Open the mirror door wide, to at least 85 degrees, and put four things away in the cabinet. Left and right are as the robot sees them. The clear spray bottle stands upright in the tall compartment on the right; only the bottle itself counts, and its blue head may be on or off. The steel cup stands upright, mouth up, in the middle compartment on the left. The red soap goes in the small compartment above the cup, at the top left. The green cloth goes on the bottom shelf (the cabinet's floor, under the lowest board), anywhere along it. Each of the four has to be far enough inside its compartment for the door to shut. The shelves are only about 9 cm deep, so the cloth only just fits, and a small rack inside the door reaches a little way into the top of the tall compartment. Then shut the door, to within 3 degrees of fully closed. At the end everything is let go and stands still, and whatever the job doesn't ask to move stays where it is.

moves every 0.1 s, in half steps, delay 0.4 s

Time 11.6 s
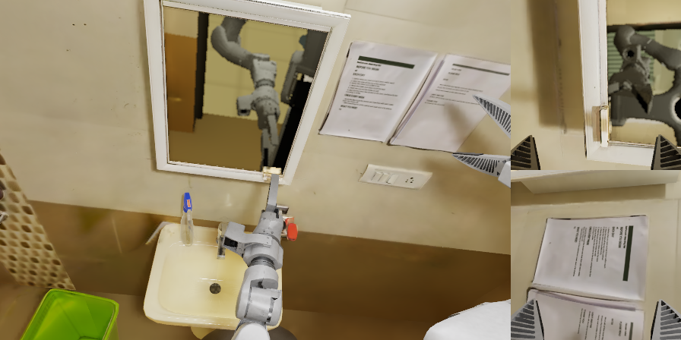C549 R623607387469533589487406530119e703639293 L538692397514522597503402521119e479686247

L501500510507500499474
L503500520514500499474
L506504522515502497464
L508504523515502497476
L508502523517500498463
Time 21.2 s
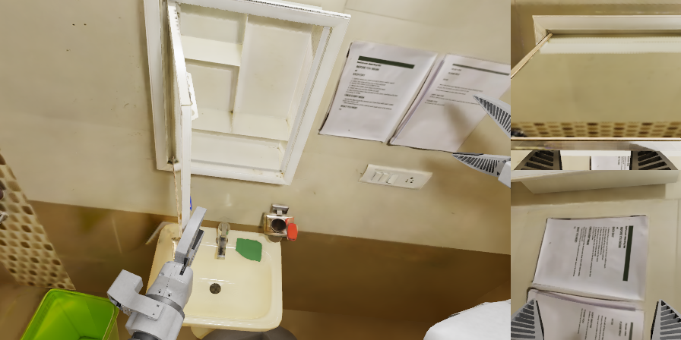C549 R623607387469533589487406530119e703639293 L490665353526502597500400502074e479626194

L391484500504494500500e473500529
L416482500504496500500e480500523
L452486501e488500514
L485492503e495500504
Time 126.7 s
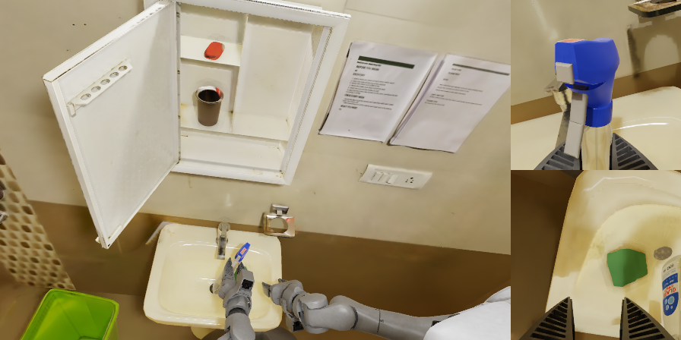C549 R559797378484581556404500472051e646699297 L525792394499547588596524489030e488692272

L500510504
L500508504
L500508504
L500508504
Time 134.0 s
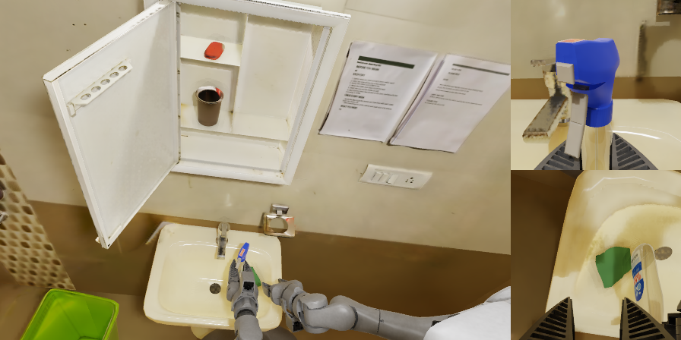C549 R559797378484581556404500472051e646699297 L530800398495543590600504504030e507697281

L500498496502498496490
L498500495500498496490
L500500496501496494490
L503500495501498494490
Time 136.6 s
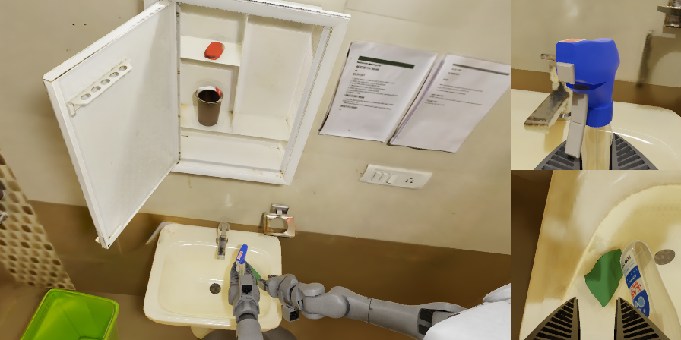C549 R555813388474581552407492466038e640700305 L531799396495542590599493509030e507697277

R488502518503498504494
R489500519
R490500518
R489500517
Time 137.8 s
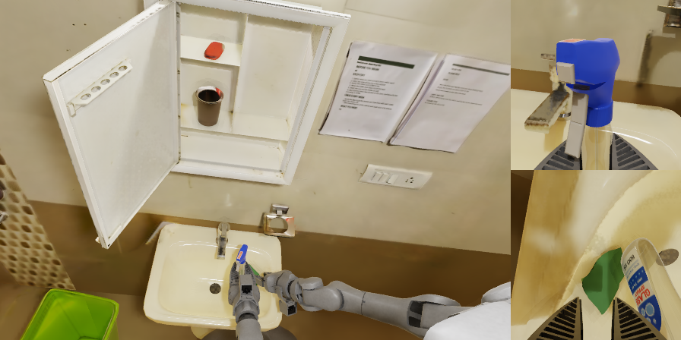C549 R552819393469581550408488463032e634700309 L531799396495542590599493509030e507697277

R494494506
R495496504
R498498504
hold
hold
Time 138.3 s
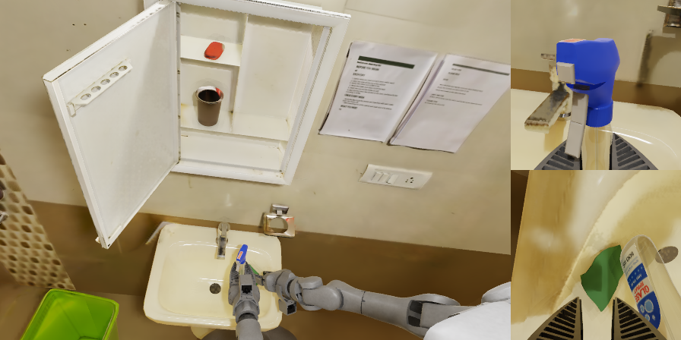C549 R552818394469581550408488463032e634700309 L531799396495542590599493509030e507697277

hold
R499504502500494500500
R500506504499490502500
R504508509500488500500
R505508507500490500500
R503508506502490501500
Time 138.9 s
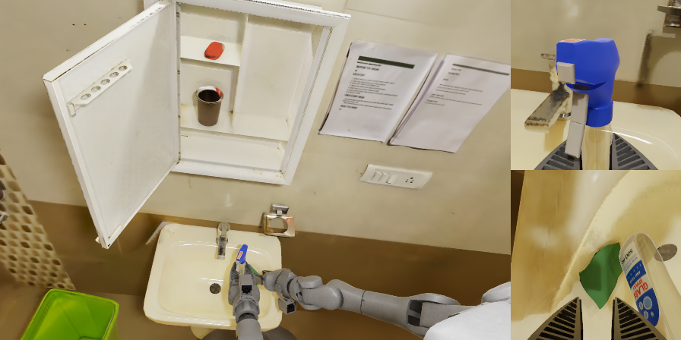C549 R551818395468580550409487462032e634700310 L531799396495542590599493509030e507697277

R502508508502488501500
R503508511500490500500
R503504511500490500500
R502506508500490500500
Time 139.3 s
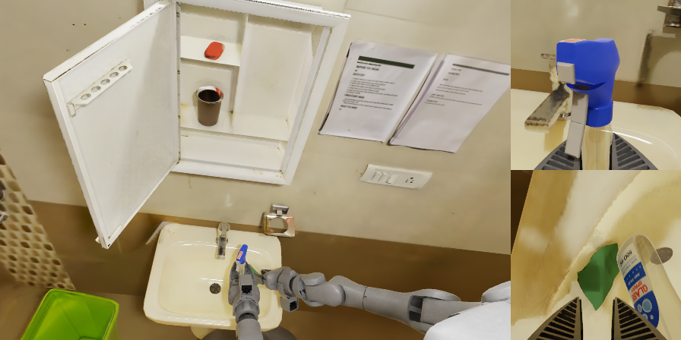C549 R550819396463580547412486455032e635699312 L531799396495542590599493509030e507697277

R504508509502490501500
R502508508502488501500
R502506508502490501500
R503506511500492500500
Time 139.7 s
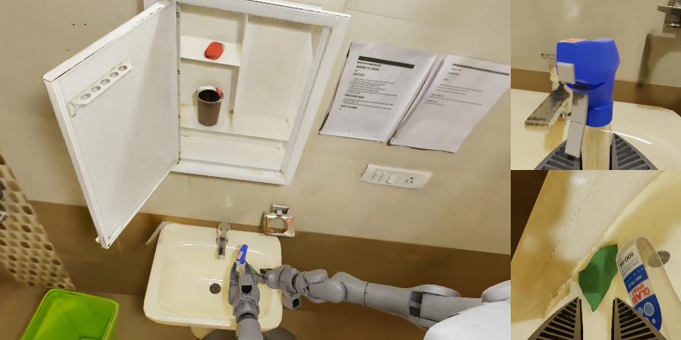C549 R550820397458579544416485448032e635698315 L531799396495543590599493509030e507697277

R501508510500490500500
R500500500500500500500
R500500500500500500500
R501504494
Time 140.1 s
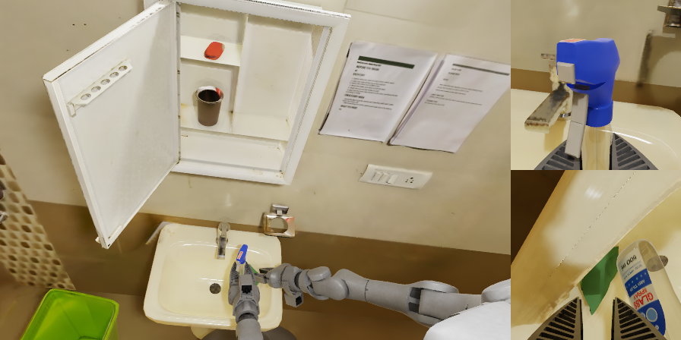C549 R550822398454579541420484442032e635698317 L531799396495543590599493509030e507697277

R506508494
R502502496
hold
R501506498
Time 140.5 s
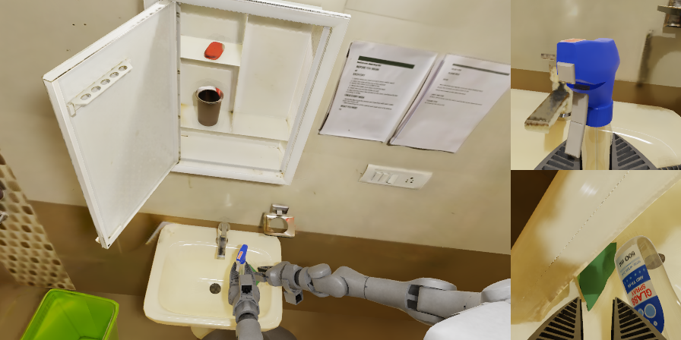C549 R549821398452578540422483439032e634697318 L531799396495543590599493509030e507697277

R500508500
R501508503
R500500500
R500500500
hold
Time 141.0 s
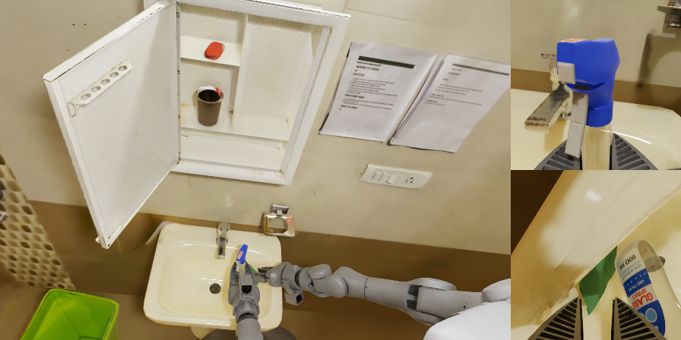C549 R549822398452578539422483439032e634698318 L531799396495543590599493509030e507697277

R503504499
hold
hold
hold
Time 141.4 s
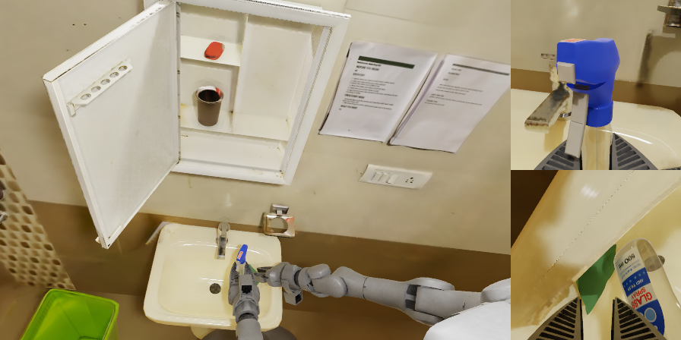C549 R548822398452578540422483439032e633698318 L531799396495543590599493509030e507697277

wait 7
R504500502
R504500502
R505502503
R505502503
R505500503
R505500503
R505500503
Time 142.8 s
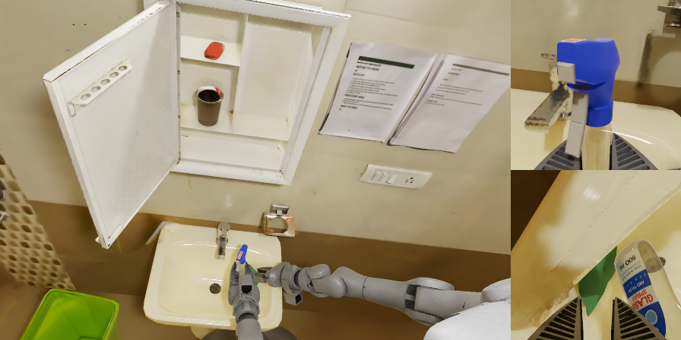C549 R548823398452578539422483439032e633698318 L531799396495543590599493509030e507697277

R504502502
R504502502
R504502502
R504502502
R504500502
R505500503
R506500501
R504502500
R504502500
R504502500
R499500497501498498500
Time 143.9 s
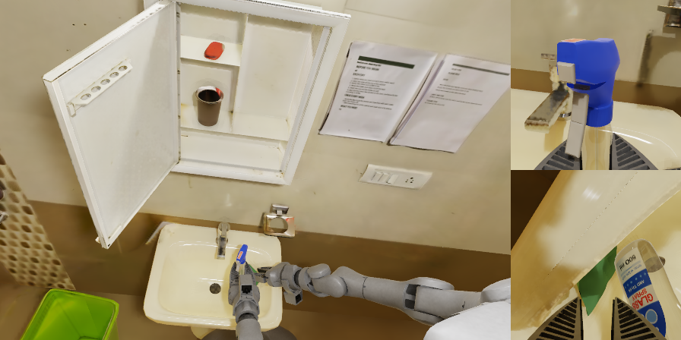C549 R548823398452578539423483439032e633698318 L531799396495543590599493509030e507697277

R497500494503498495500
R495500497505496491500
R493502501507494490500
R491502504507496492500
R491500509503496495500
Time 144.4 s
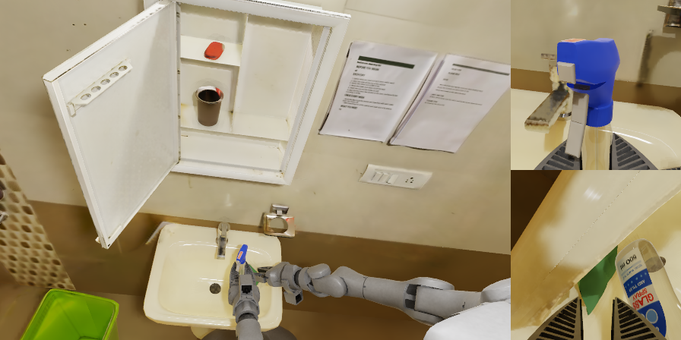C549 R548822398453579540423484438032e632698318 L531799396495543590599493509030e507697277

R492500507502496496500
R493500510505496496496
R493502508505496496500
R494500511505498496500
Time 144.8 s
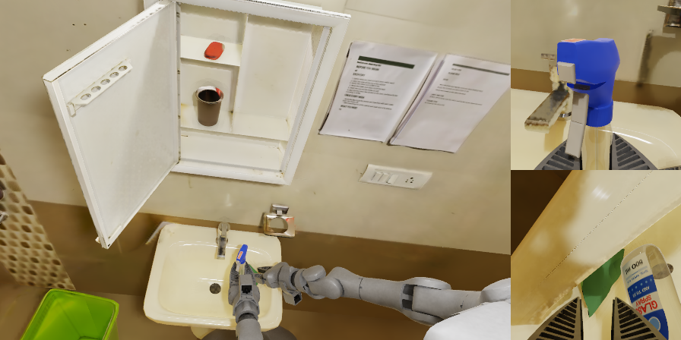C549 R548823399457580542424492436032e631698319 L531799396495543590599493509030e507697277

R493496508
R494496503
R496498500
R496498500
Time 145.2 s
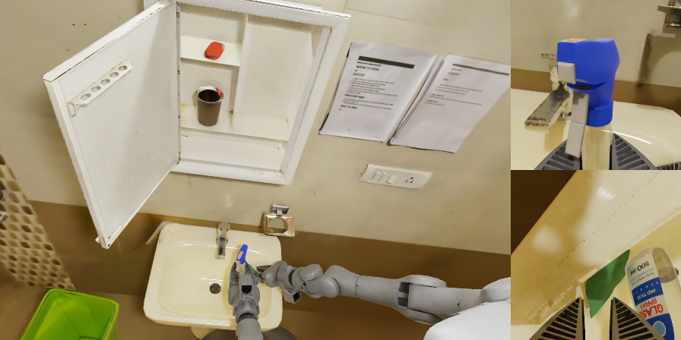C549 R548824400459581543425497434028e628697320 L531799396495543590599493509030e507697277

R496498500
R496498500
R496498500
R496498500
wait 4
R497502501
R496506503
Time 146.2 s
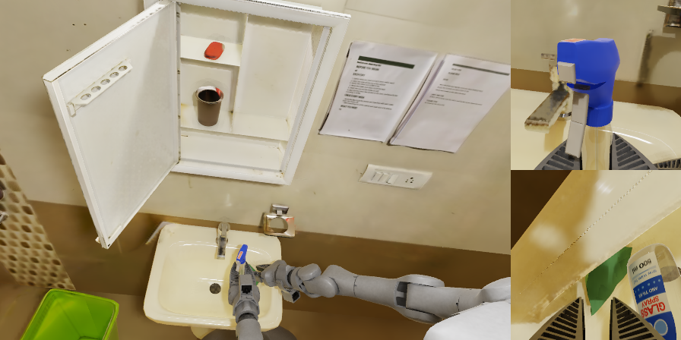C549 R548824401459580543425498434028e627697320 L531799396495543590599493509030e507697277

R495506504
R493506505
R493506505
R494508503
R492506502496500503500
R490506501495498504500
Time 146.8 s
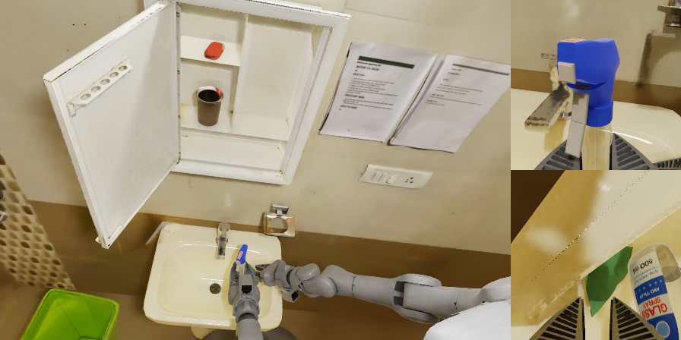C549 R547825402459580544425498434028e625697320 L531799396495543590599493509030e507697277

R492504502494500506500
R492504502494500506500
R489502503494500506500
R490502506493502508500
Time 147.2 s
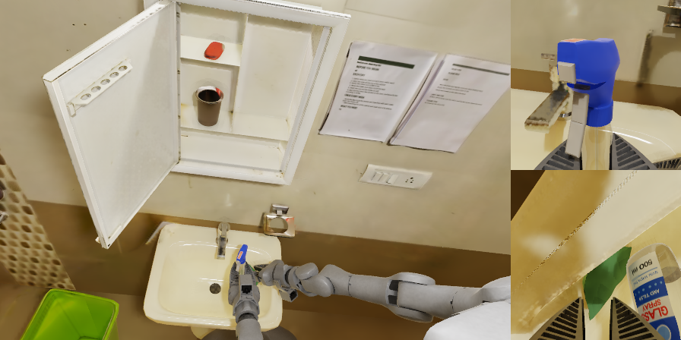C549 R546826402458580542426496433028e621696321 L531799396495543590599493509030e507697277

R493500505497502505500
R497498505
R498498504
R501498503
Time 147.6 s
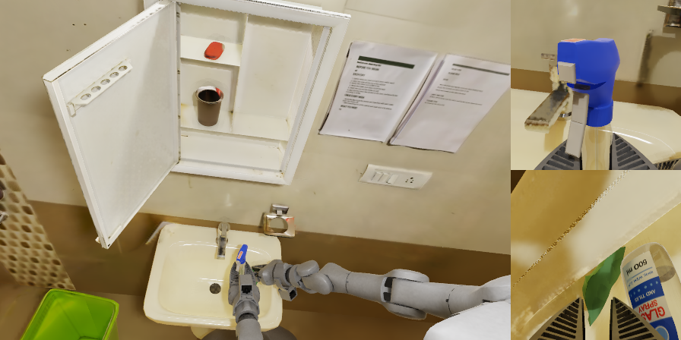C549 R544828402455580538427491432028e617695322 L531799396495543590599493509030e507697277

hold
R504500502
R505504498
R504502497
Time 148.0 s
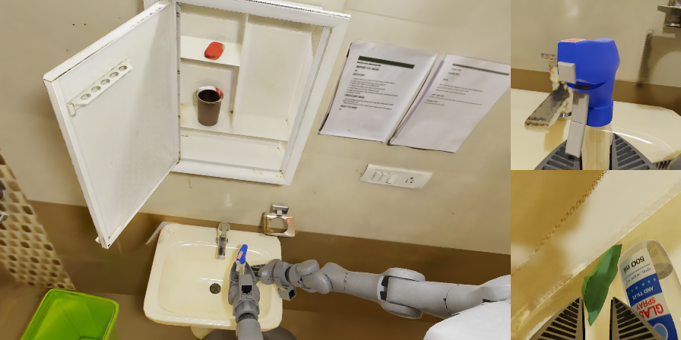C549 R543828402453580538427489433028e614695322 L531799396495543590599493509030e507697277

hold
R502502496
R505504496
R503504495
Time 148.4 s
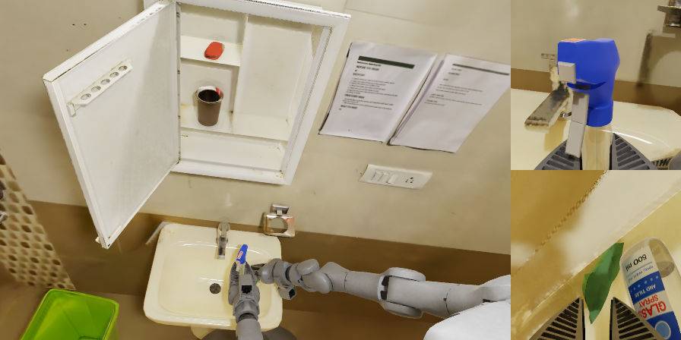C549 R543827403454580538427490433028e615695322 L531799396495543590599493509030e507697277

R500504496
R500502496
R496500498
hold
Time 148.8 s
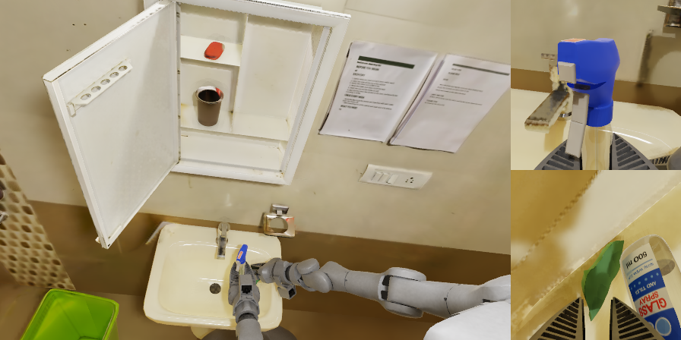C549 R543827403453580539427490433028e615695322 L531799396495543590599493509030e507697277

hold
R497496501
hold
R504504500
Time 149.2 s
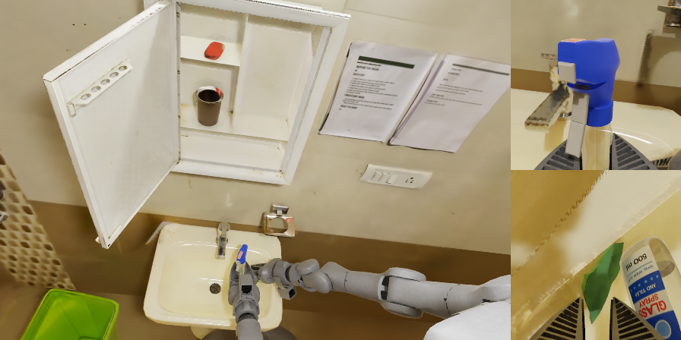C549 R543827403454580538426489433028e615695322 L531799396495543590599493509030e507697277

R504504497
R496496500
hold
R505504498
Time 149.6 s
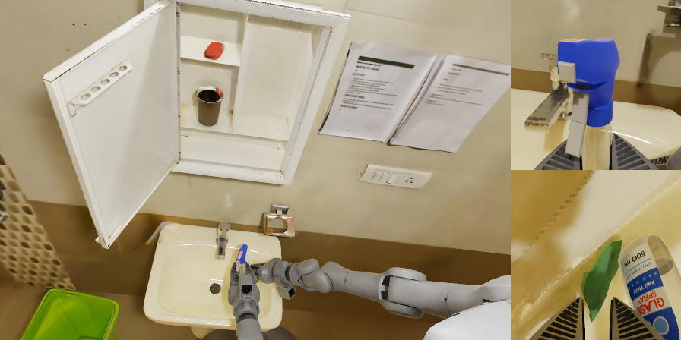C549 R543827403453580538427489433028e615695322 L531799396495543590599493509030e507697277

R503504499
hold
R495496502
R496496503
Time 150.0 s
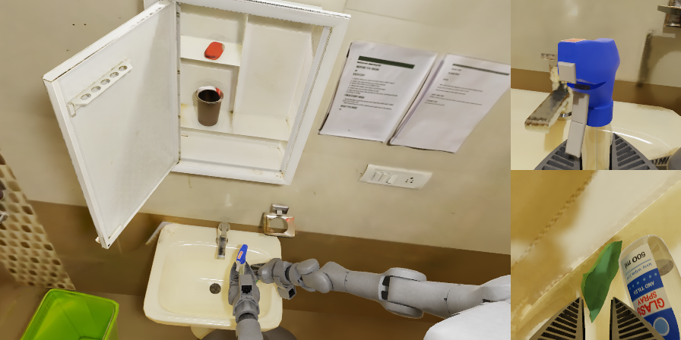C549 R543827403453580538427489433028e615695322 L531799396495543590599493509030e507697277

hold
hold
hold
hold
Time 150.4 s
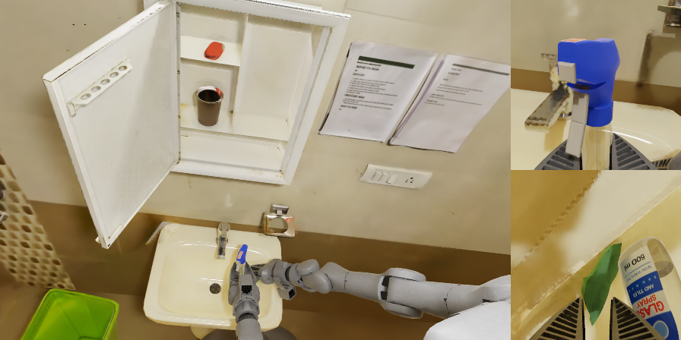C549 R543827402453580538427489433028e615695322 L531799396495543590599493509030e507697277

hold
R500500500500500500493
R500500500500500500493
R500500500500500500487
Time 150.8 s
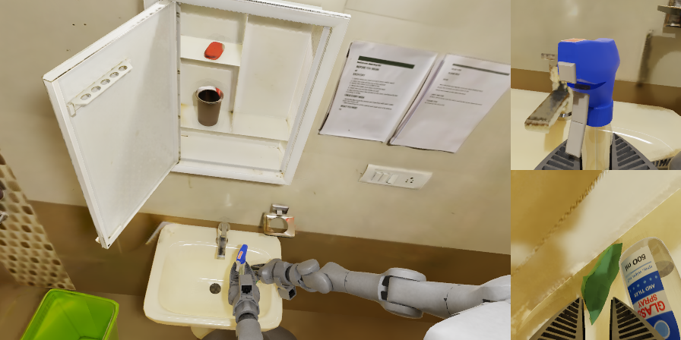C549 R543827402453580538427489433028e615695322 L531799396495543590599493509030e507697277

R500500500500500500488
R500500500500500500491
R500500500500500500494
R500500500500500500494
R500500500500500500495
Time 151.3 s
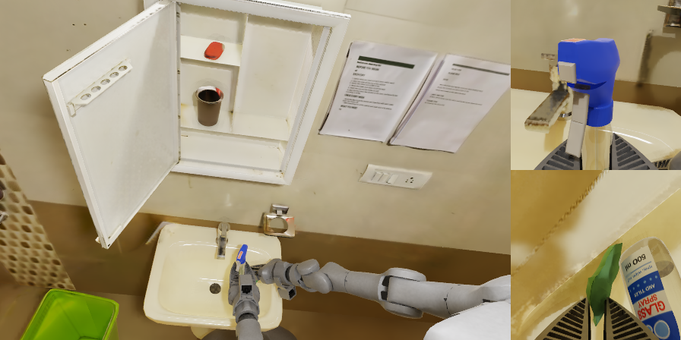C549 R543827402453580538427489433012e615695322 L531799396495543590599493509030e507697277

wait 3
R500494500
R501488498
R506486497
R509486496
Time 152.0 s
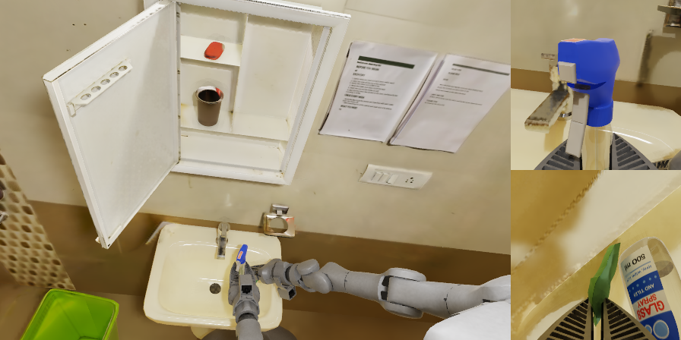C549 R543827402453580538427489433009e616695322 L531799396495543590599493509030e507697277

R509488496
R507488495
R507488495
R506488497
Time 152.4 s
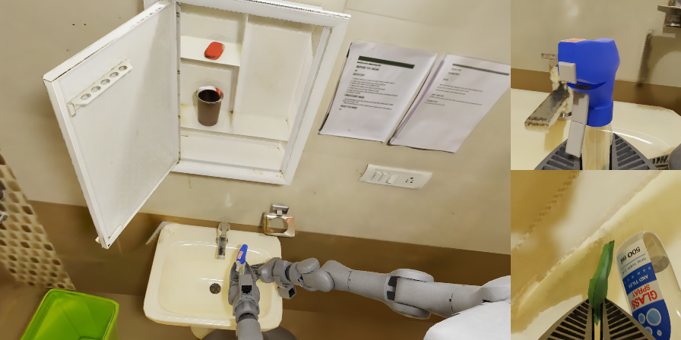C549 R542824402453580538427489433007e621696322 L531799396495543590599493509030e507697277

R506494497
R504500497
R504502497
R504502497
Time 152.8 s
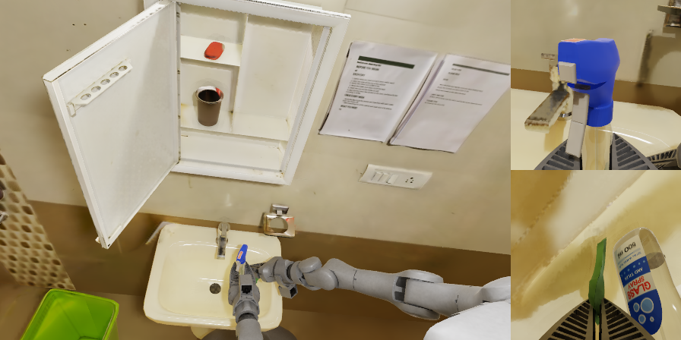C549 R543821402453580538427489433005e627696322 L531799396495543590599493509030e507697277

R503502499
R504502500
R503502499
R503502499
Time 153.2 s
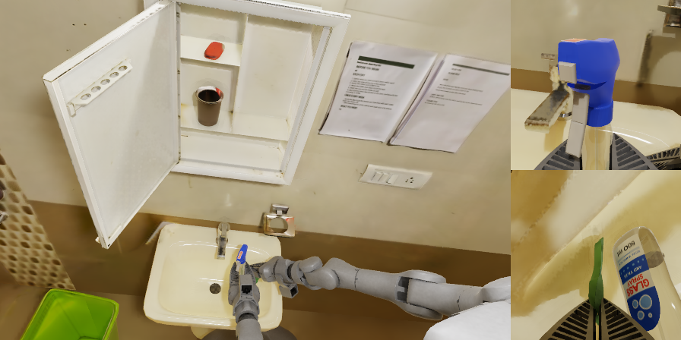C549 R543821401453580538427489433004e629696322 L531799396495543590599493509030e507697277

hold
R506480497
R509458491
R510442485
R512438482
R520426477497500501497
R528416474498500504514
R532408470498500504496
R539408466498500504495
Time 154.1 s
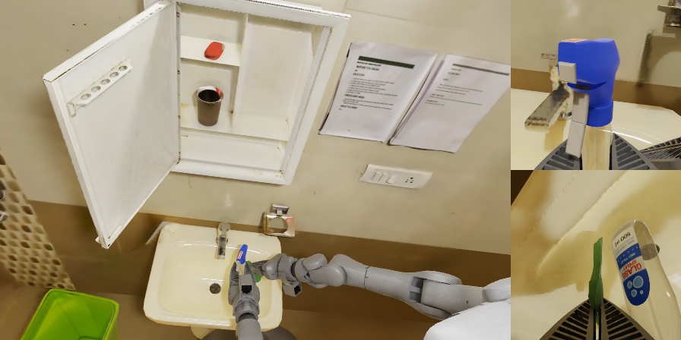C549 R545812400454580539426490434004e639695322 L531799396495543590599493509030e507697277

R532404467497502510500
R532404467495506513500
R522402469491510520500
R514400469490514527497
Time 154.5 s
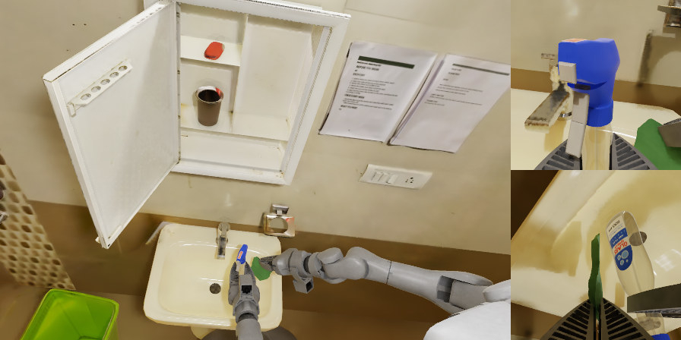C549 R550793397453579539425487435004e655691321 L531799396495543590599493509029e507697277

R508410473488518530497
R504424472487518532497
R497426476489518533497
R495428477487518532497
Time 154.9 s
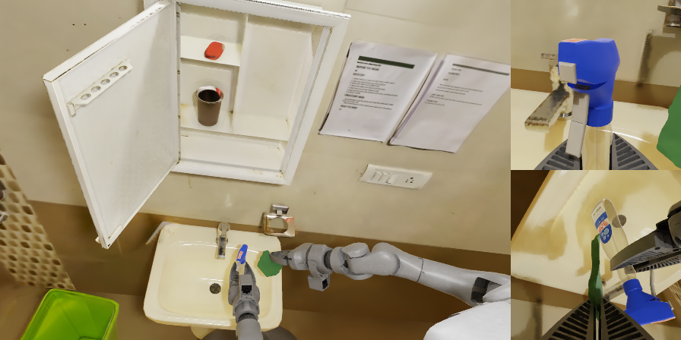C549 R555772392446574539423475441004e670684317 L531799396495543590599493509029e507697277

R489426478487516532497
R487424482489518533497
R483422486489518533497
R477420488486518534497
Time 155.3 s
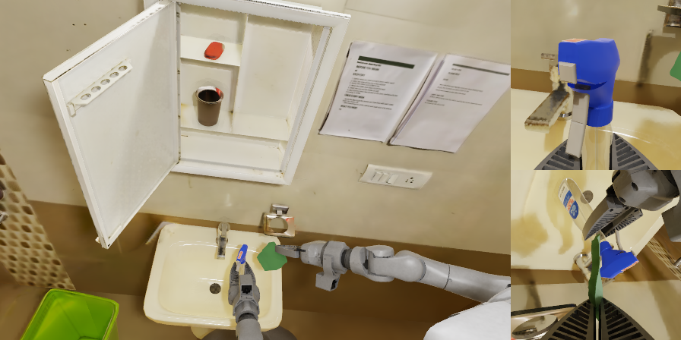C549 R556754389436564542424453455004e681677311 L531799396495543590599493509029e507697277

R471414495488518534497
R466414500489518533497
R459410505488520534497
R453404511488520534497
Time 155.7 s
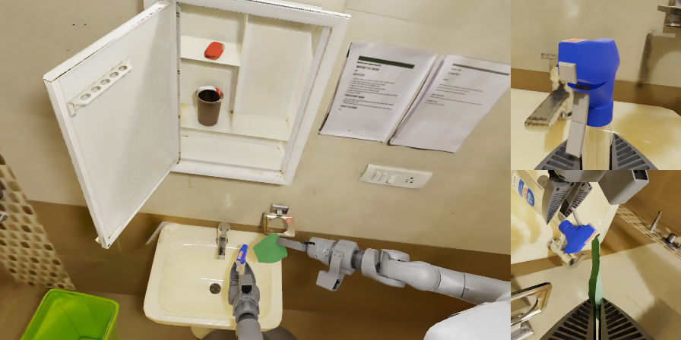C549 R553738388428552547432433469004e686673306 L531799396495543590599493509029e507697277

R448402515490520535497
R447398519490520535497
R443394521490518535497
R442388528493518535497
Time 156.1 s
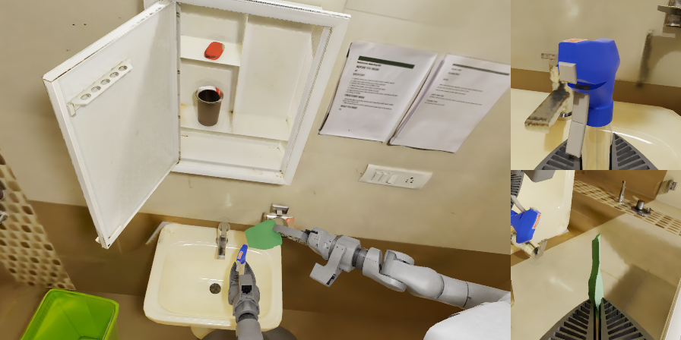C549 R546721389425539553446417484004e684676301 L531799396495543590599493509029e507697277

R445392534495514527497
R448394540497508519497
R451400544501504510497
R451406544503500506497
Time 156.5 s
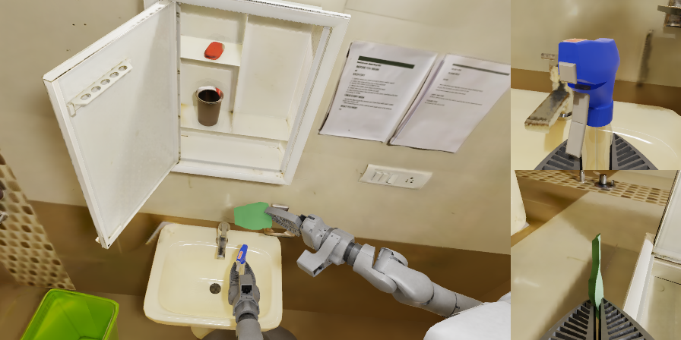C549 R537704392425528560464407498004e674686296 L531799396495543590599493509029e507697277

R458414539506500506497
R464430528504500505497
R476456514
R486472504
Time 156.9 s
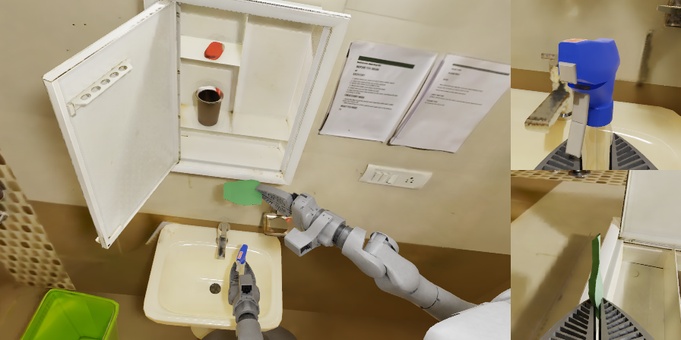C549 R528688399427524564472404504004e661694300 L531799396495543590599493509029e507697277

R492486498
R492488498
R492488498
R492488498
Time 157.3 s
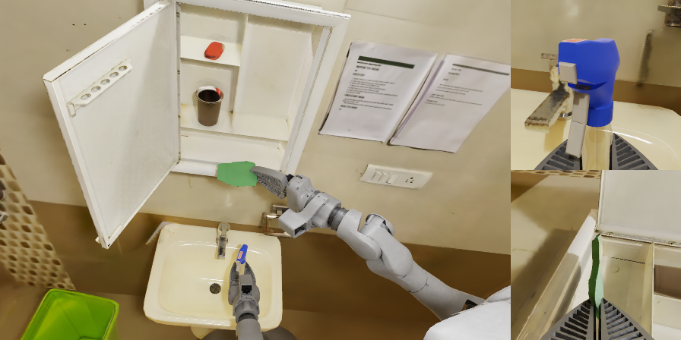C549 R524679404427522565474404503004e653696308 L531799396495543590599493509029e507697277

R494492499
R496494500
R498496499
hold
hold
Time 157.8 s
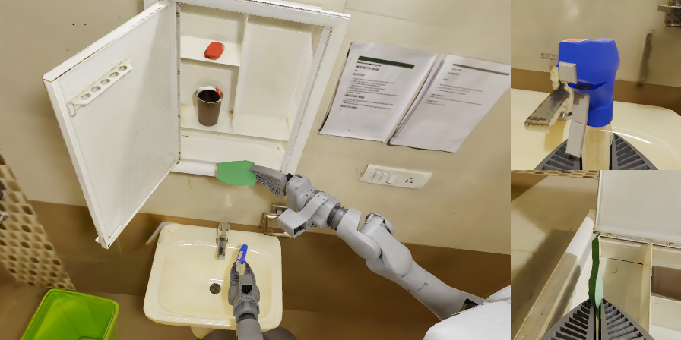C549 R523678404427521565474403503004e653696308 L531799396495543590599493509029e507697277

hold
R490500515
R480502528
R474504536
R474504536502502501497
R473502538
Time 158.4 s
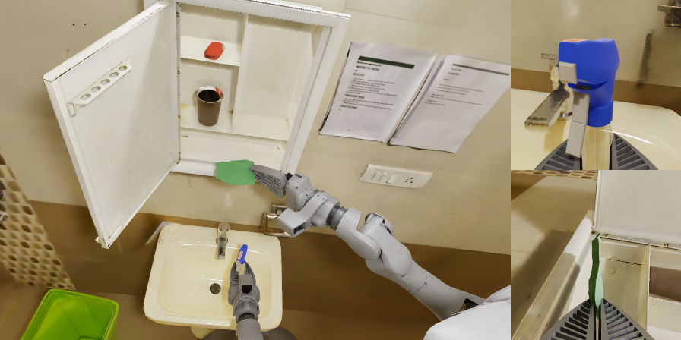C549 R522678405426521564474403502004e652696309 L531799396495543590599493509029e507697277

R474502538
R474500538
R473502538502502501497
R474502536
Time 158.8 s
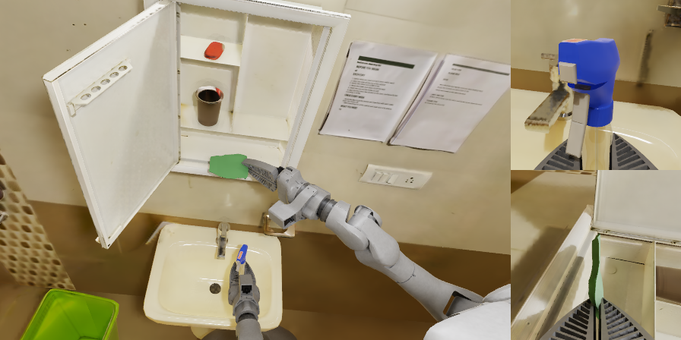C549 R518679411427521565474403502004e647697313 L531799396495543590599493509029e507697277

R475502534
R477500531
R478500527
R480502523
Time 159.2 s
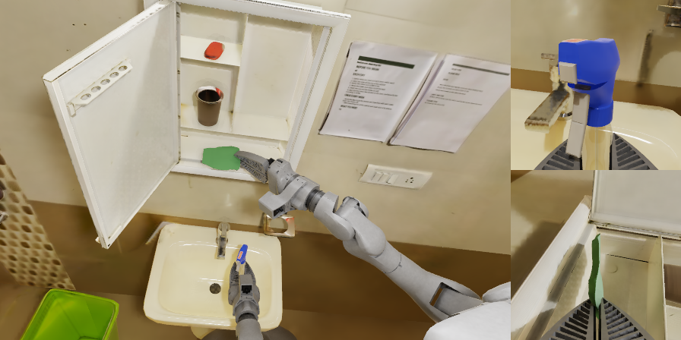C549 R512680418427520566475403501004e640697318 L531799396495543590599493509029e507697277

R481502522
R480502521
R481502519
R482504520
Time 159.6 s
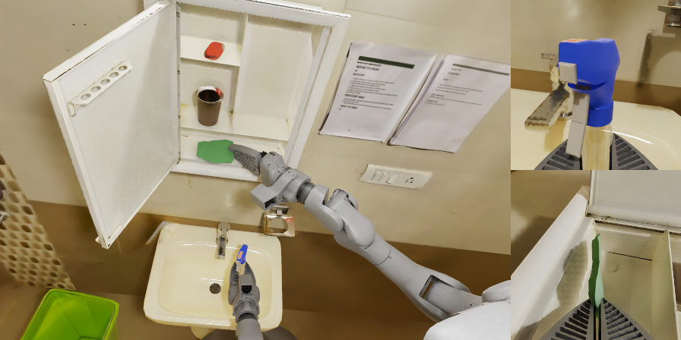C549 R508681424428519566475403501004e635696322 L531799396495543590599493509029e507697277

R482504520
R486506513
R491506509
R495506504
